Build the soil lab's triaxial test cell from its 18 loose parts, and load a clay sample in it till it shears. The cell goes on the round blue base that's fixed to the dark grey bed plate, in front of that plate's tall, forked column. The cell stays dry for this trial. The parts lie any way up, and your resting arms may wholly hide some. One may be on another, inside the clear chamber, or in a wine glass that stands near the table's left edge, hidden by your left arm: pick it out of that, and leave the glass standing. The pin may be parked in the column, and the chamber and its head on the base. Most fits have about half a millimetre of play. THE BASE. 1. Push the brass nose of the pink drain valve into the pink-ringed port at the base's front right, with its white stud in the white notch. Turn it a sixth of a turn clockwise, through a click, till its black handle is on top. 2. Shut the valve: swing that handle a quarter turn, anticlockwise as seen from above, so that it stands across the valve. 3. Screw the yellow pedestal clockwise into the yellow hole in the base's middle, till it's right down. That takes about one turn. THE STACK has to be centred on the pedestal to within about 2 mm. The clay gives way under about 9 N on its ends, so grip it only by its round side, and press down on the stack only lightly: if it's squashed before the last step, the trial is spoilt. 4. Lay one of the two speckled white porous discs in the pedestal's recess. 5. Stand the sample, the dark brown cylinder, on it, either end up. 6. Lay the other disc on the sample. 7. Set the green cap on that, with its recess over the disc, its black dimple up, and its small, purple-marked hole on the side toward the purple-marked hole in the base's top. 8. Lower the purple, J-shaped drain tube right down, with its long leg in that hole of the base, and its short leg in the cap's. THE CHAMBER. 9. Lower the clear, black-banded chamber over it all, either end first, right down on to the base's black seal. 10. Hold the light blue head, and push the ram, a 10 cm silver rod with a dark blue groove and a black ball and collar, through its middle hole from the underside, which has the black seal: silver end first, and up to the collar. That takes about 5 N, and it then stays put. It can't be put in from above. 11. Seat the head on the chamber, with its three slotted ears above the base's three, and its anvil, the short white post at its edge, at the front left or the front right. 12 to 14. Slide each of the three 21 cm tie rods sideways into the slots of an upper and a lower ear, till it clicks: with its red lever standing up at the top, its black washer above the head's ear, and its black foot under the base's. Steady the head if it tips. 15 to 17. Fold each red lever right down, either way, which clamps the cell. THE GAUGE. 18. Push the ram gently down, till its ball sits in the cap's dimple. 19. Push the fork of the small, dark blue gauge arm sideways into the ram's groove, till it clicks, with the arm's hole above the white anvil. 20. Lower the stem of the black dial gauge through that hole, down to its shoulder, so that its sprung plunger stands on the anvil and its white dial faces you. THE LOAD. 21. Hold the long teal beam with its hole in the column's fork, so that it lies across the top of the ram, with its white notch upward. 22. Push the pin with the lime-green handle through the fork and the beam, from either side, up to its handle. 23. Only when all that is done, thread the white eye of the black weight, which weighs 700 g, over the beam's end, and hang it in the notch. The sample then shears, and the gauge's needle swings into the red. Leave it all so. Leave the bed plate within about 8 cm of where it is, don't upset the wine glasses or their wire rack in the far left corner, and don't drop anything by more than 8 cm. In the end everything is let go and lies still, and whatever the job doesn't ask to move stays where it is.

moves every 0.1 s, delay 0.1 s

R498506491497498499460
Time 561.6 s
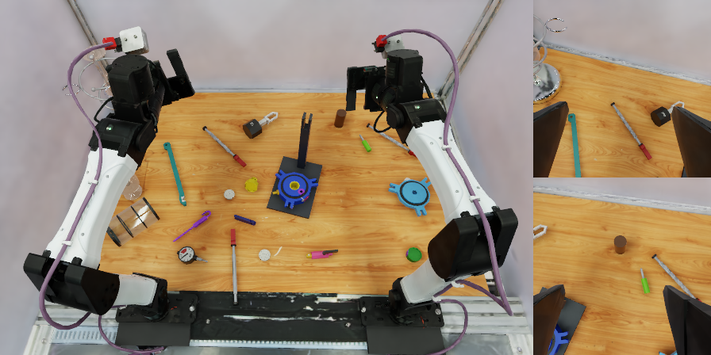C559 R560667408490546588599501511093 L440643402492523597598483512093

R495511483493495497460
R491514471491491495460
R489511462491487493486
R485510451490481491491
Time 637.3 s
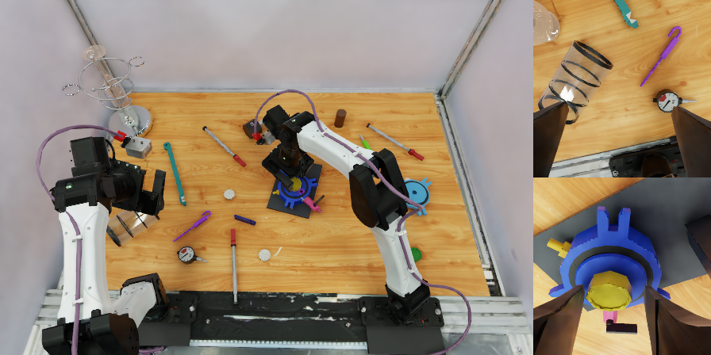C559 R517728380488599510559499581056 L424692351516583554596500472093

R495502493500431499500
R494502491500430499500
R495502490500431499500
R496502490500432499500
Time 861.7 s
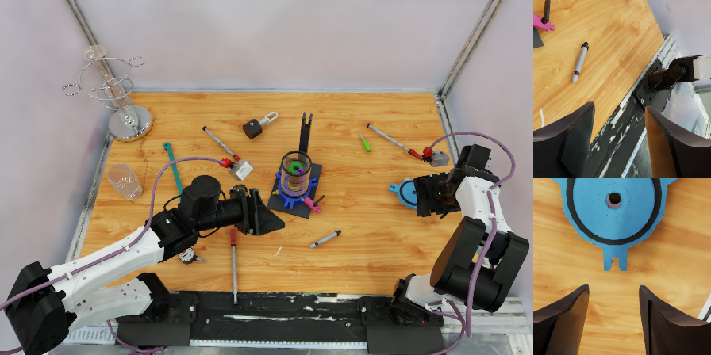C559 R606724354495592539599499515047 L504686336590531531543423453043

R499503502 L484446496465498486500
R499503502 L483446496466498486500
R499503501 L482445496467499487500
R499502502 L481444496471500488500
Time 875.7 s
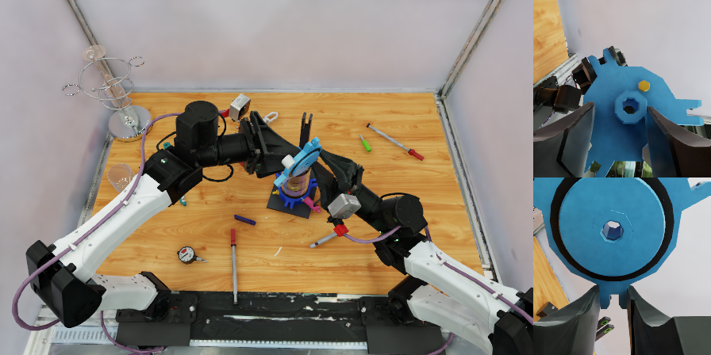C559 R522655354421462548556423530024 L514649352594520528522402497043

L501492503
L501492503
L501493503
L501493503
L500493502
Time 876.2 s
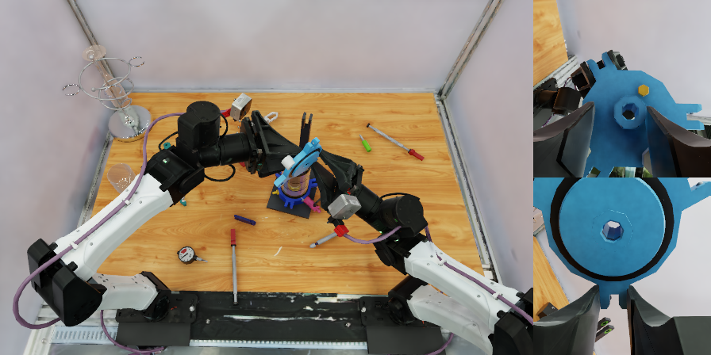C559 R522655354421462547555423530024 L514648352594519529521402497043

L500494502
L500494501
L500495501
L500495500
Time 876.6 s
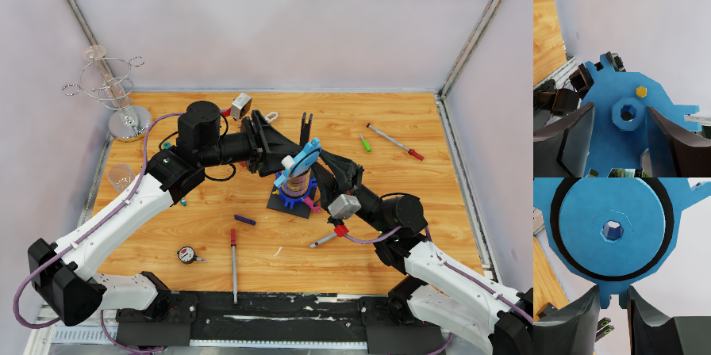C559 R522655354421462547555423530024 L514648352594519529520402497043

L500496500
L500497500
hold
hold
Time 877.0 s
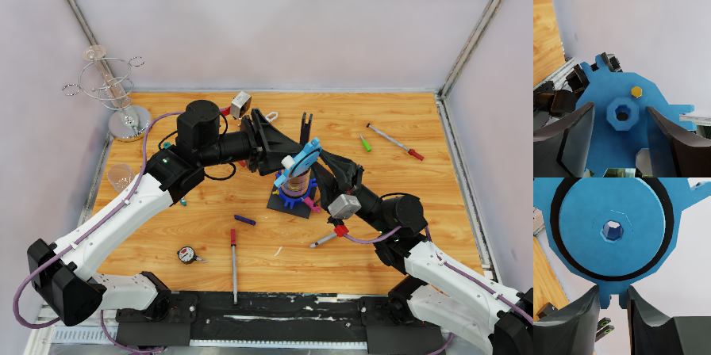C559 R522655354421462547555423530024 L514647352594518530520402496043

hold
hold
hold
L500501500499500500460
L500501500499500500460
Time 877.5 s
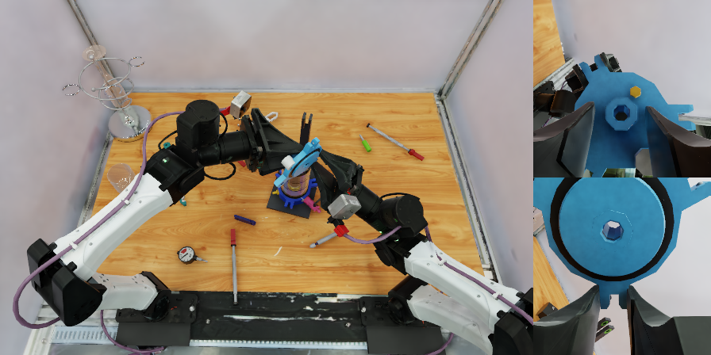C559 R522655354421462547555423530024 L514647352594518530520402496032

L500501500499500500469
L500501500500500501475
L500501500500500501475
L500501500500500500475
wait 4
R500500500500500500532
R500500500500500500532
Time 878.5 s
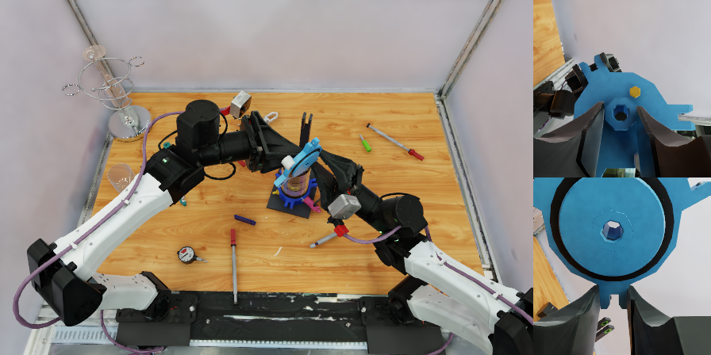C559 R522655354421462547555423530025 L514647352594518530520402496026

R500500500500500500530
hold
hold
hold
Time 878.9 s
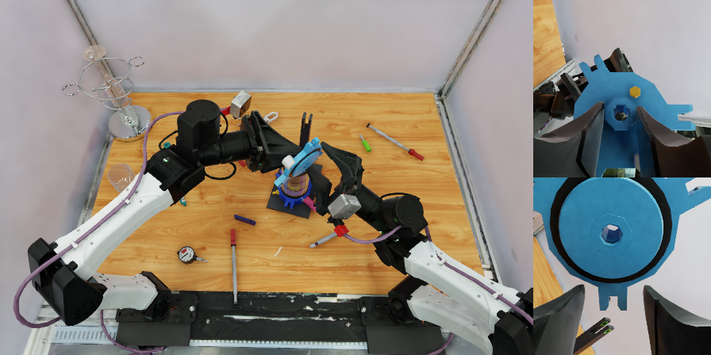C559 R522655354421462547556423530055 L514647353594518530520402497026

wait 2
R500508497498498498479 L496504495497501502490
R501516495495496496479 L493508490494502504490
R508524490494496495485 L486506483491503506490
R516533487492497494500 L480501476489503506490
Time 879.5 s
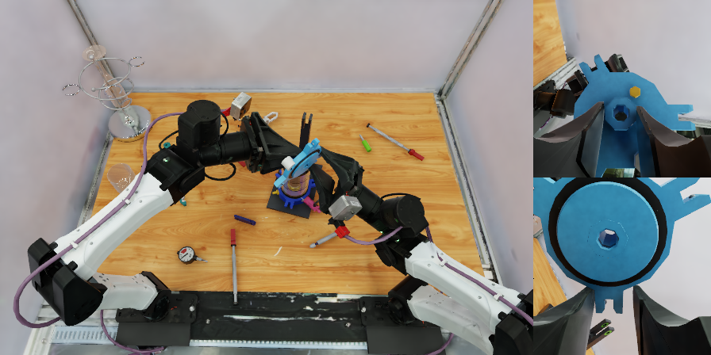C559 R522655352419463545553422533035 L514648352593521529522402499026

R525540486491500492500 L472498469484503508490
R531543490490504490500 L465496466481502509490
R528544494487506486500 L461502468474501512490
R518554495482504482500 L461507472470500513490
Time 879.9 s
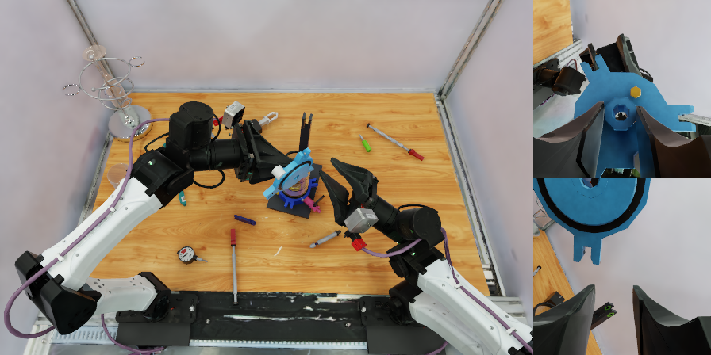C559 R532657346419465547552420530035 L507648344592532524529405512026

R511561497478502478500 L466516478465499514490
R509562500476502476500 L469524481462498514490
R511554498477502475500 L475531486459498514490
R512548495478502475500 L479536491457497513490
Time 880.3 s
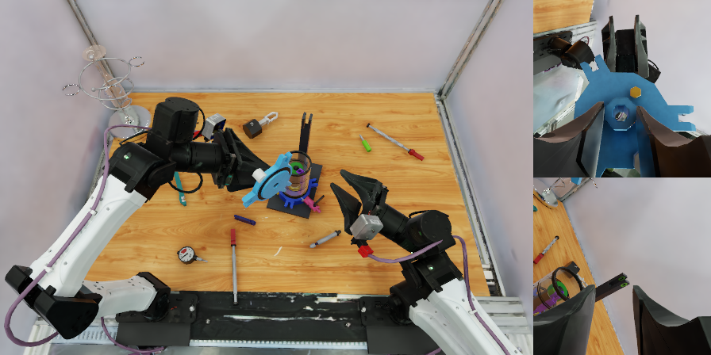C559 R536667345417486554540417540035 L498653341585549517540417539026

R514550494477502473500 L483538494457496512490
R516553494476502471500 L485537495457495510490
R518556494474502468500 L487535496458495508490
R519559494472501466500 L489534498458494507490
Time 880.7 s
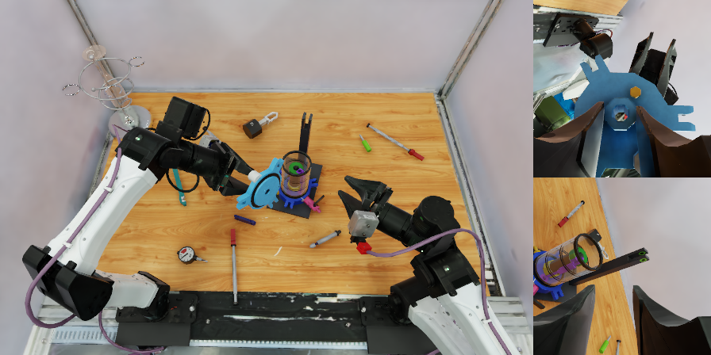C559 R540673344419513556522417552035 L493666343577564501547443568026

R520561492470499465500 L490536500458493506490
R521560489469497464500 L492538500458493505490
R521558487467493465500 L493540500458492504490
R520556485466491466500 L494542500458491504490
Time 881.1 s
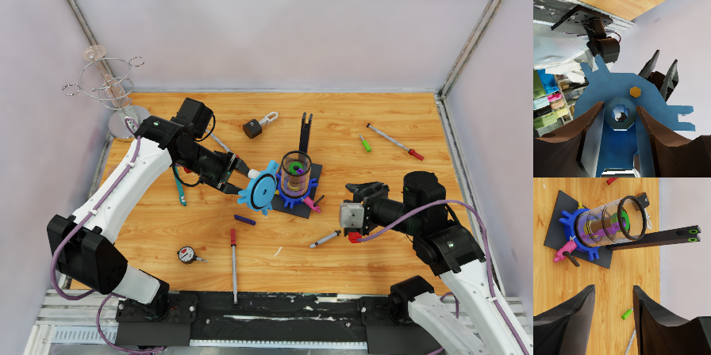C559 R543685345428551547497430572035 L491680347571569485545472585026

R519555484465488469500 L496544506461490502490
R518554482465486471500 L498544511465490500490
R516552482466485475500 L499546512466489499490
R515550483466485478500 L500547512467489499490
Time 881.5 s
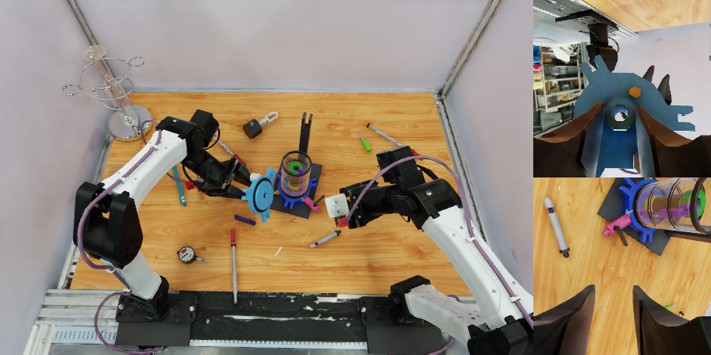C559 R546699346443580517473461588035 L490696352568567471538501592026

R508549493473486484500 L500546507470490499490
R502550505479487489500 L499543504473491499490
R498552503484491494500 L500533495479493499490
R496551499487494497500 L501523489483495498490
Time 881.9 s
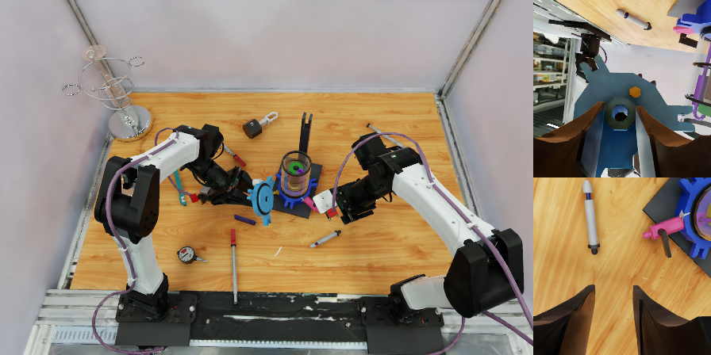C559 R546714348454588491458488590035 L491713355568564463532520593026

R495542493491498499500 L499509482485496499490
R496539485491499499500 L498500477485498499490
R500531475489499498500 L499495478485498499490
R503525469487498497500 L499493481487498499490
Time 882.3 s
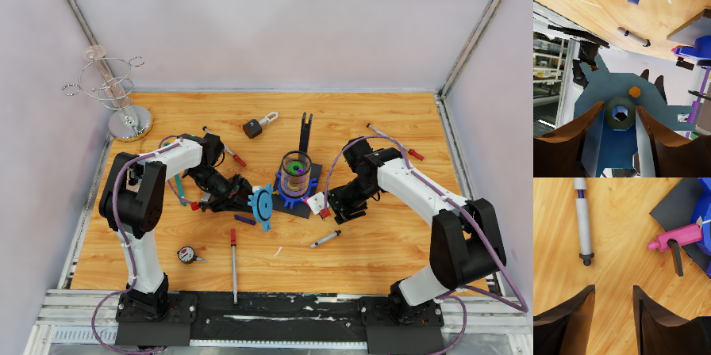C559 R544724350455588488457490590035 L490718353567564462530524592026

R504517470488499497500 L499491485488498498490
R505513472489499498500 L499490486488498498490
R505511475490500498500 L500489486489498498490
R505510477490500498500 L500489486489498498490
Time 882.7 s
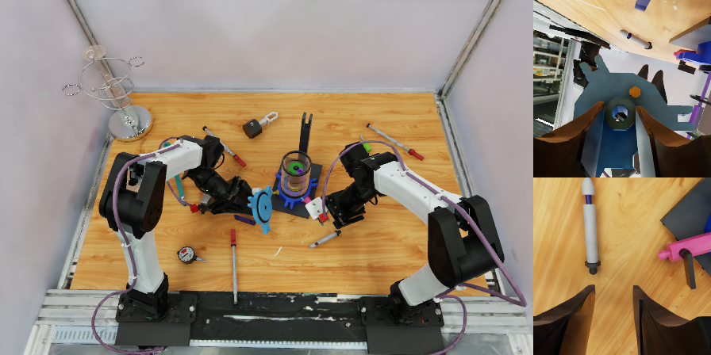C559 R544726348456588486456492589035 L490718352567563461529525592026

R504509477490500498500 L500490487489498498490
R504509478490500498500 L499490488491499498490
R504508480491500499500 L499492491493499499490
R503505483492500499500 L499495494496500500490
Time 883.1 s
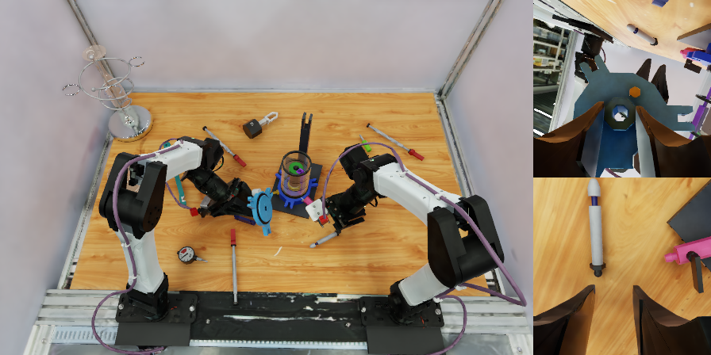C559 R545728346457588483456496589035 L490717350569559458529532590026

R501502488494500500500 L499497496
R500500493497500501500 L499498499
R499499497
hold
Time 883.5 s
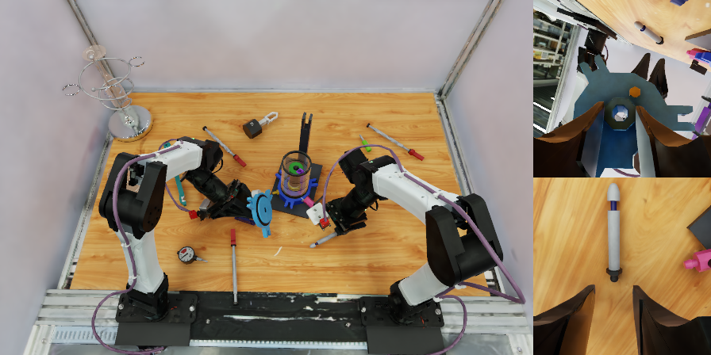C559 R545729343457588478456500590035 L490716348569558456528534589026

hold
R499499502
R500499502
R500499502
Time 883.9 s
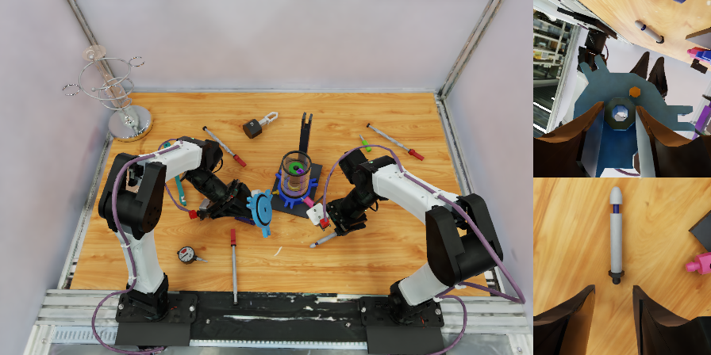C559 R545729343457587478456501590035 L490716348569558456528534590026

R500499502
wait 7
R494507505503502501500
R487515509505503502500
R485522506504503501500
R485525501
R490524496499501499500
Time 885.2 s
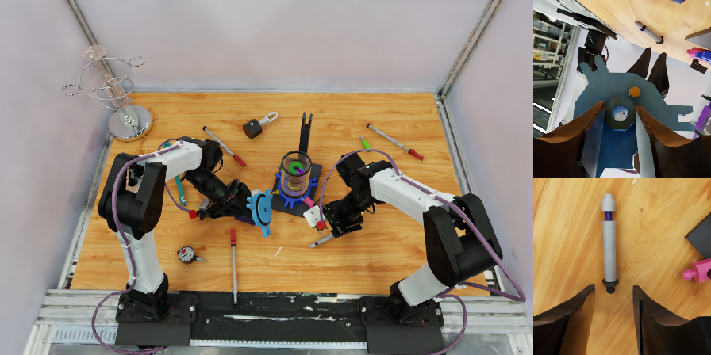C559 R542733343455587481456497590035 L490716349569558456528534590026

R494522492497500498500
R497515494
R498509497
R499506500
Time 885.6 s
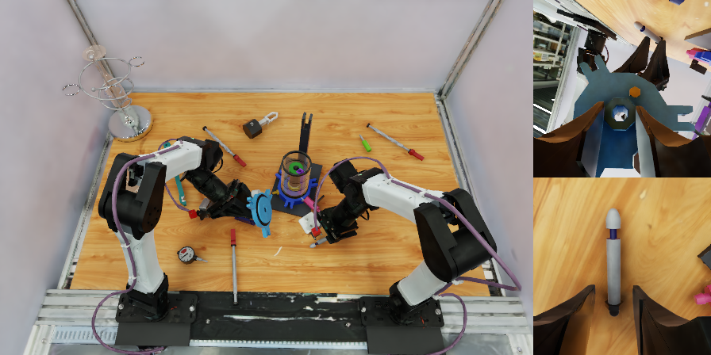C559 R541737341456587479456500590035 L490716349568558456528534590026

R500505500
R500505500
R500505499
R500504499
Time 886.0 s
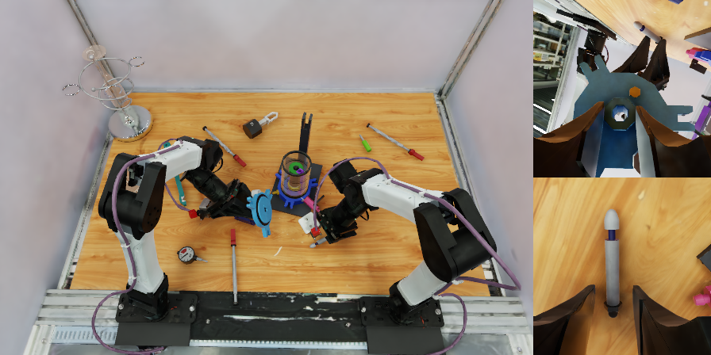C559 R541737341456587479456500590035 L490716349569558456529533590026

R501503499
hold
hold
hold
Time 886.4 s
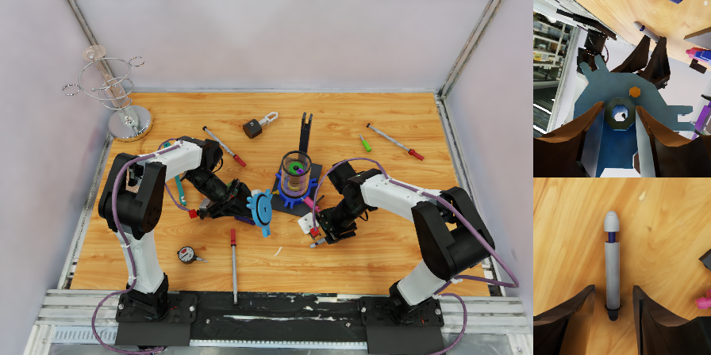C559 R540738341456587479456500590035 L490716349569558456529533590026

R501501500500500500465
R501501500500500500465
R501500500500500500478
R501500500500500500490
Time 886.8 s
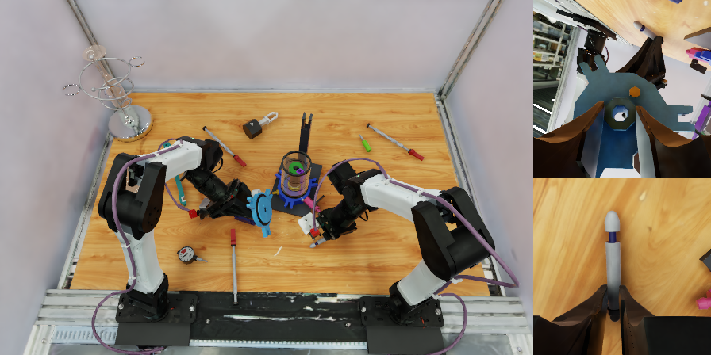C559 R540738341456587478456500590011 L490716349569558456529533590026

R501500500500500500490
R501500500500500500490
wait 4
R505497494498500497490
R511494489495501494490
R513484489496501491490
R514475491498501489490
R512462500507501485490
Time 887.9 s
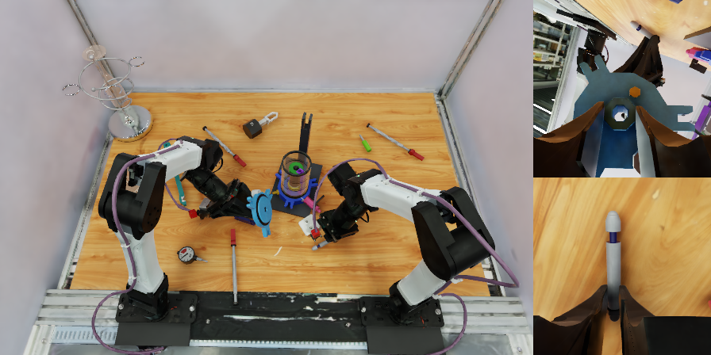C559 R543737337461588474457507590011 L490716349569558457529533590026

R508452509516500482490
R498446521529500481490
R492445530539502481490
R489447530545504483490
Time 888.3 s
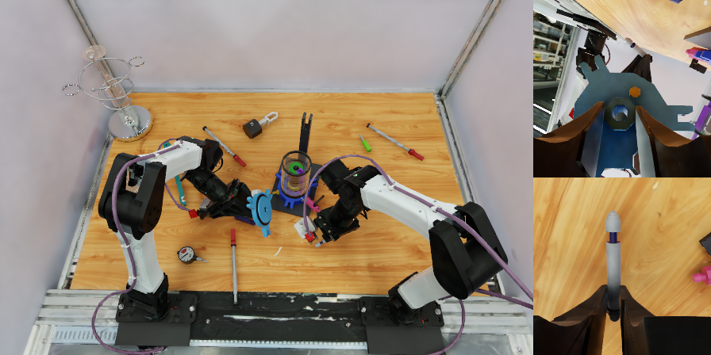C559 R541725339476597491452496588011 L490716349569558457529533590026

R488447530548507486490
R487446528550510492490
R485445526552512498490
R484446523552515505490
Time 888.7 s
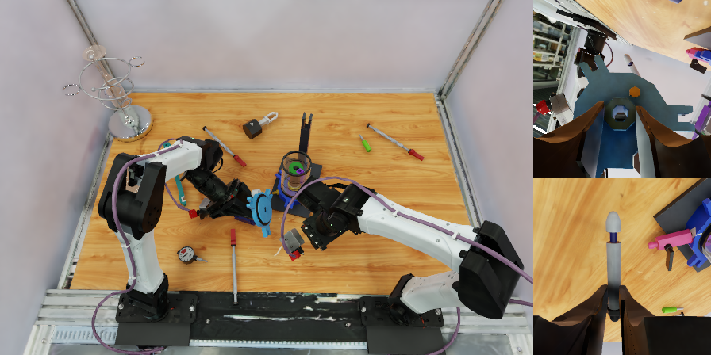C559 R535714342488595529447469579011 L490716349569558457529533590026

R485448519552516510490
R484450517550517516490
R481449515548516521490
R477452514542514522490
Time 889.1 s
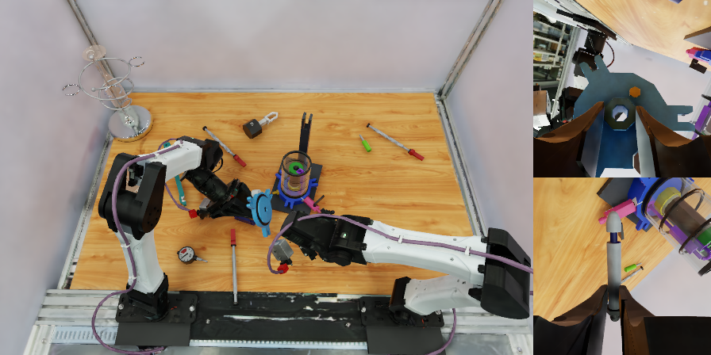C559 R530706342486575565451438561011 L490716349569558457529533590026

R473455512535513523490
R471464511526510519490
R470475510518508514490
R477486507510505508490
